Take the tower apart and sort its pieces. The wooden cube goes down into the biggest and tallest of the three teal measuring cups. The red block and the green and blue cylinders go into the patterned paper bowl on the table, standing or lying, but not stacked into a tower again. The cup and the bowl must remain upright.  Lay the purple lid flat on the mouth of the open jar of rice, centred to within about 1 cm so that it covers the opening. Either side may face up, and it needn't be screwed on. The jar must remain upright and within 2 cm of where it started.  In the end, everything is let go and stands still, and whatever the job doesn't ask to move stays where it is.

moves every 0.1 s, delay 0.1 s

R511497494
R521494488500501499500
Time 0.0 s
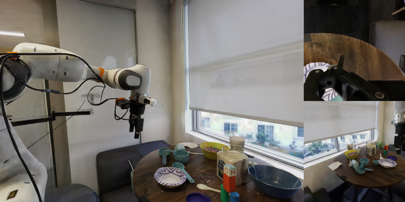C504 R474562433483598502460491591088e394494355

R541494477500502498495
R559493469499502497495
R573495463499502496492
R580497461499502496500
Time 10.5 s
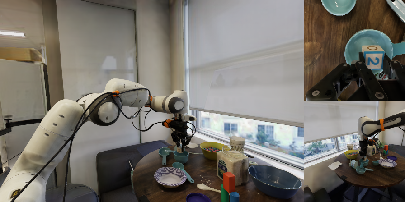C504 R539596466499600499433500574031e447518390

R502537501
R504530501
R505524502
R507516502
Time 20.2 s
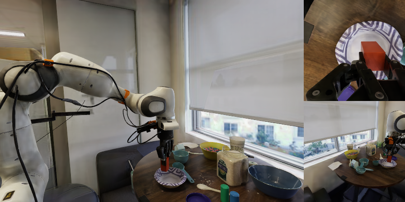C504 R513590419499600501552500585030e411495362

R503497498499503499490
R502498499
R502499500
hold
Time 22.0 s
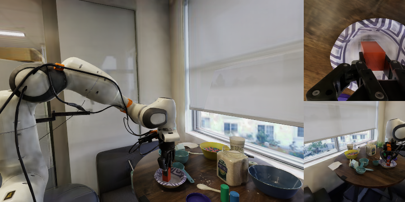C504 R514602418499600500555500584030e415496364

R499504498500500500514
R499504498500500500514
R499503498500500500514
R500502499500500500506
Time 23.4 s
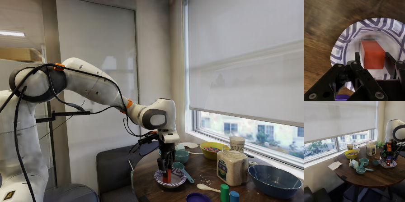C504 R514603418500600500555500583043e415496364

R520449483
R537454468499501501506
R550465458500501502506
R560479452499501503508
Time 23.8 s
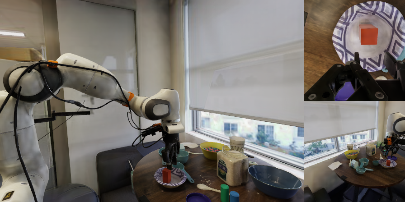C504 R521590412503600501557498582047e415496362

R566491452499501504500
R569499455499500504506
R570503458499500504500
R570504459500500504505
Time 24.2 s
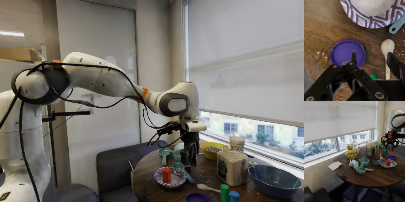C504 R537586398503600500560498580054e422497362

R570503461501500504500
R564503466501500504500
R559503472502500504500
R547506483503499504500
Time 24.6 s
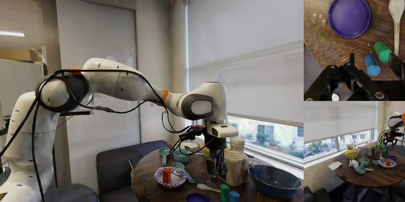C504 R557588382503600497562500578059e437503364

R537508491503499504500
R523505501504498504500
R512502507504498503500
R505498511504498503500
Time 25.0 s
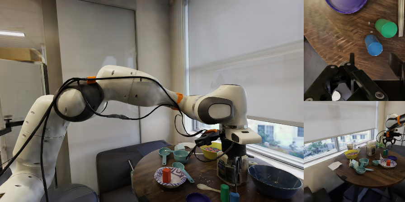C504 R569591374502600497563501577059e448510364

R501496511504497503500
R499496511504497503500
R499497511504498503500
R500498508503498502500
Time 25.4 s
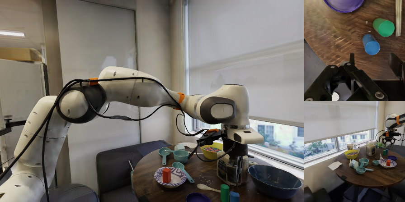C504 R570590375501600498563500578059e450511364

R501500505
R501501502
hold
hold
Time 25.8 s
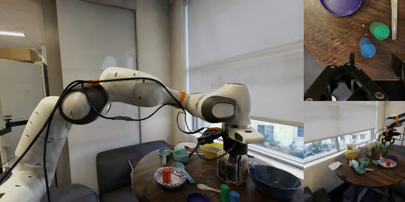C504 R570590376500600501562500579059e451512365

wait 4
R500510501
R500521501
R500532501
R501541500
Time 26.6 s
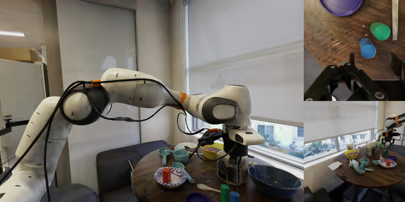C504 R570592377499600500561500579059e451513365

R502538500
R501532500
R501520500
R500510501
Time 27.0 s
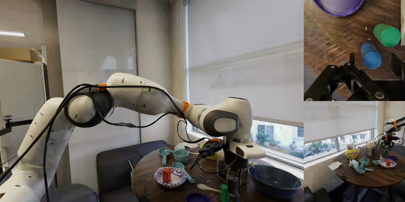C504 R570602376498600500562501579059e453515366

R500504501
hold
R500502501500500498460
R500502501500500498460
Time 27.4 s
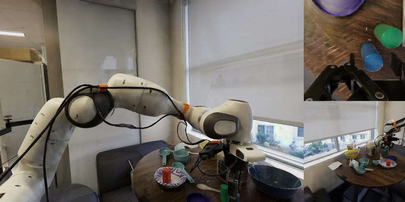C504 R570604376498600500562501579057e454515366

R499501500500500498460
R498501500500500499460
R497499499500500499466
R497498499500500500471
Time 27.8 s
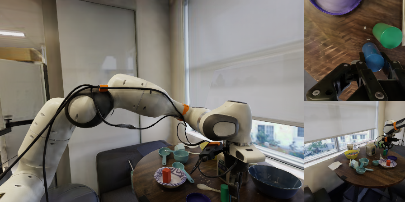C504 R571604377500600500561500579030e454515366

R497498499500500500471
R498498500500500500471
hold
hold
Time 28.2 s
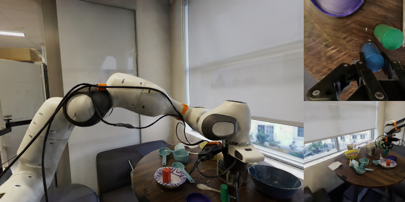C504 R570604377500600500562500579030e453514366

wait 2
R501489500
R501477500
R501456500
R500439500
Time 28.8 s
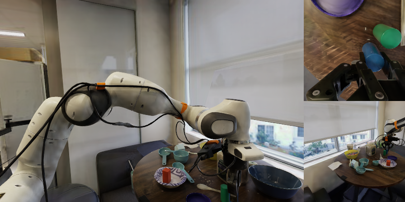C504 R570601377501600501562499579030e452513365

R497427501499499502490
R494422502499498502490
R477440515499498502490
R461461528498497502490
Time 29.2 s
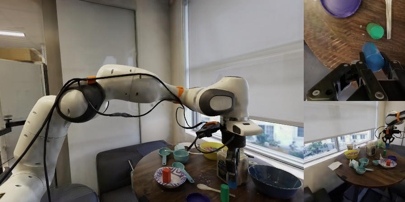C504 R569581378501600502561498579030e448510365

R445484539498497502490
R434500543497498502490
R429509542497499502490
R429513540497500501490
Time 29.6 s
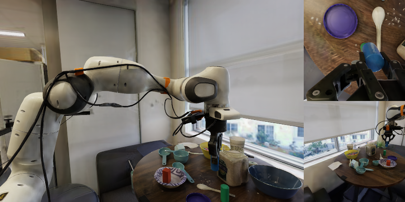C504 R556574391500600503557498582030e438504365

R430515537497500500490
R432516535497500499490
R439515530497501498490
R447514526497501498490
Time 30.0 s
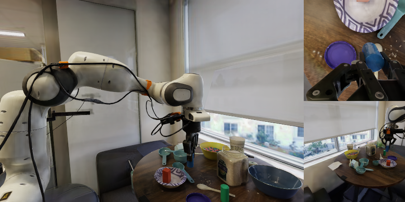C504 R536578405498600503554499584030e425498364

R460514518497501497490
R471513511497502497490
R485509503497502498490
R495504498497503498490
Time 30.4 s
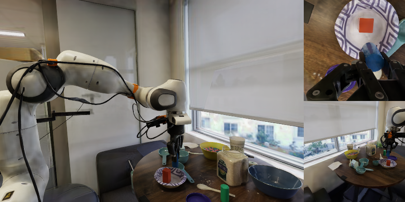C504 R523583413498600502553499585030e416496362

R502500496497503498490
R504498496497503498490
R505497496497502498490
R505497496497502498490
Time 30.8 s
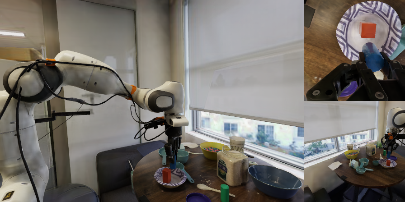C504 R521584413498600502553499585030e415496362

R504497497498502498490
R503498499
R502498500
hold
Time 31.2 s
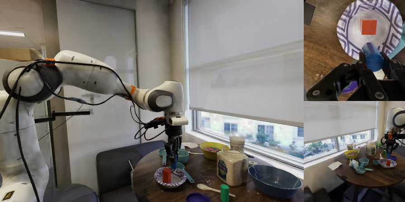C504 R522584412500600500554500584030e414496362

hold
hold
hold
hold
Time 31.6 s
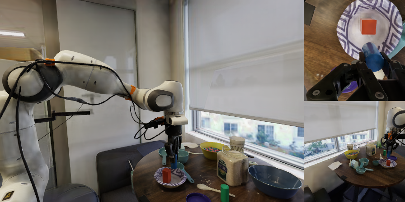C504 R522584412500600500555500584030e414496362

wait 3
R502511500
R503521500
R502535500
R501546500
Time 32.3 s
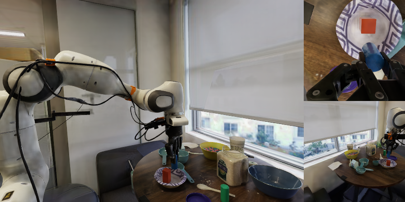C504 R522584412501600500555500584030e414496362

R498549500
R496548501
R495539502
R494530503
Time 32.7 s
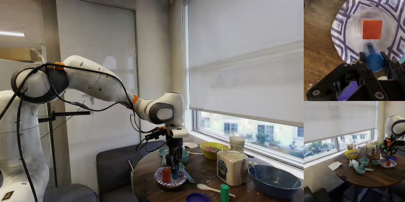C504 R523598412500600500555500584030e418496364

R495519502
R496511501
R497506500
R498504500
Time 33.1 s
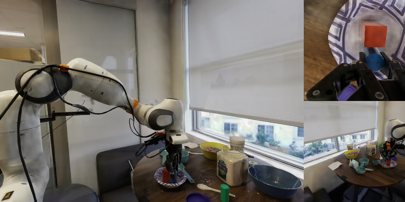C504 R522603413500600500554500584030e419497364

R498504500500501500514
R498504500500501500512
R498503500500500500512
R498502500500500500505
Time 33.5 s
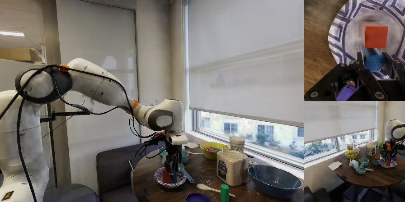C504 R522603413500600500555500584039e419497364

hold
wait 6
R500487500
R500475500
R509459494500494500500
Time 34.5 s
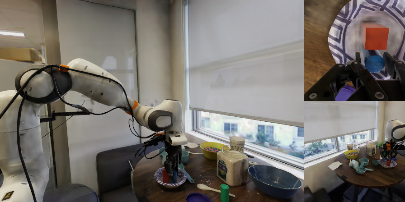C504 R521603413501600500555500584042e419497364

R516447488499488501500
R535452476499479502508
R552463465499472502508
R565480458499468503510
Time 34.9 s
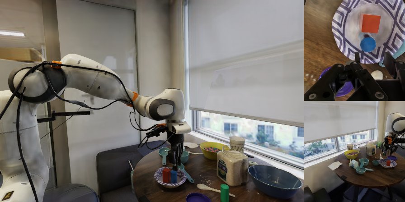C504 R526590411503600501545498589047e418496363

R573494456498466504500
R576504459498465504509
R577508463498464504505
R570509469499467505500
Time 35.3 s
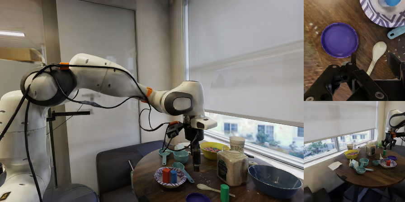C504 R545585397504600500515500599057e428500364

R563508473500470505500
R550509481501476505500
R540511487502480504500
R526508495503486504500
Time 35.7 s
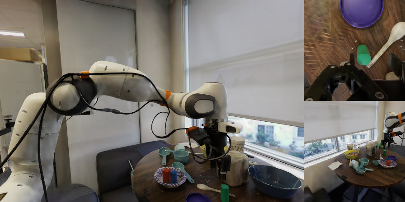C504 R561588387503600497489503599059e442506366

R515505501503491504500
R508502503503494504500
R504500504503495503500
R502500504503496503500
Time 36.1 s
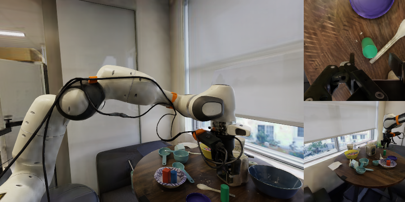C504 R566590386502600497483503598059e447509366

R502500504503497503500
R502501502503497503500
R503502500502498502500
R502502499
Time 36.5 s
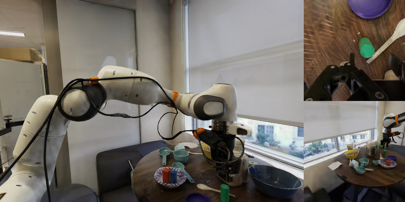C504 R566589387500600499480501598059e448510367

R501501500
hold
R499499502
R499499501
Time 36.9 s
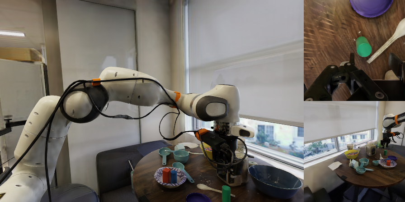C504 R567590387499600500479500598059e449511366

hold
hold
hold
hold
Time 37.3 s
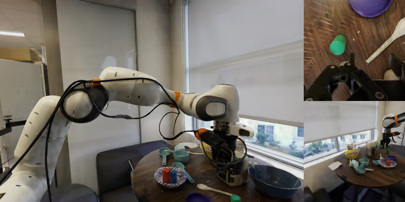C504 R567590387499600500479500598059e449511366

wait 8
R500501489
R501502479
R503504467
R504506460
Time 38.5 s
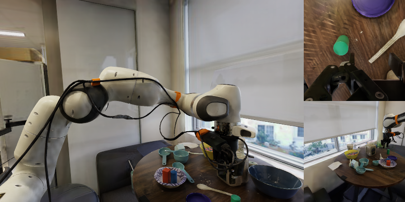C504 R567590384499600500480500598059e449511366

R504515463
R504523470
R504531484
R505536495501497498500
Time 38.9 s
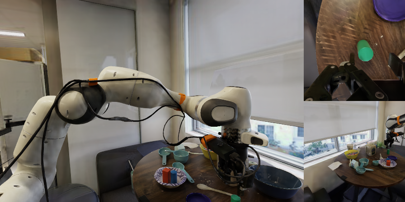C504 R567593373498600499482500598059e450511363

R505534501501497498500
R505529503501497498500
R505519503501497498500
R505510503501497498500
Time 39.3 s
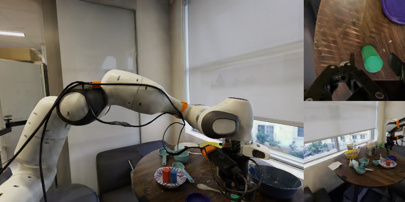C504 R567602371498600499482500598059e451512363

R506505503501497497500
R506503503501497497500
R506503503501497498460
R505503503501497498460
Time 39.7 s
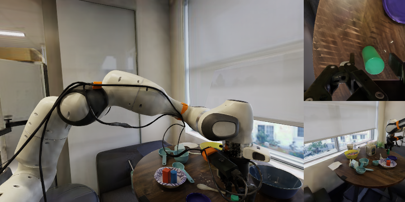C504 R568603371498600500481500598057e451512363

R504503503500498498460
R503503502500499499460
R501502502500499499466
R500501501500500500471
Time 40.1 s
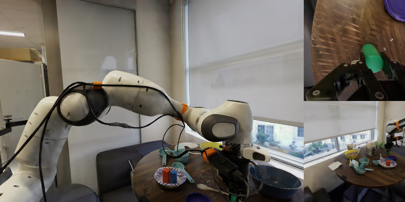C504 R569603372500600500480500598030e451512363

R500501500500500500471
R500501500500500500471
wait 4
R499489500
R499478500500499500490
R495458505500493500490
R491438509500488500490
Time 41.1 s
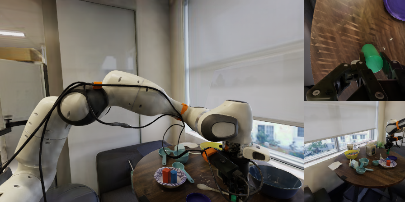C504 R569603372500600500478500598030e450512363

R478429521500483501490
R467427532499481501490
R455441543499479502490
R447454549498478502490
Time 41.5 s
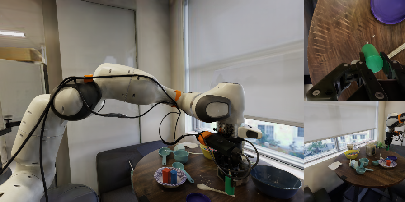C504 R566589378501600502465499594030e446509363

R441472551497478501490
R438484549496478501490
R436492546495478501490
R438495545495478500490
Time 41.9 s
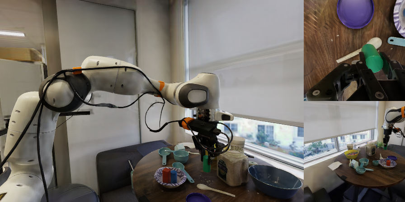C504 R551578399499600504443496582030e435503365

R441497543496479498490
R444499542496479497490
R450502536496481497490
R456505530496482497490
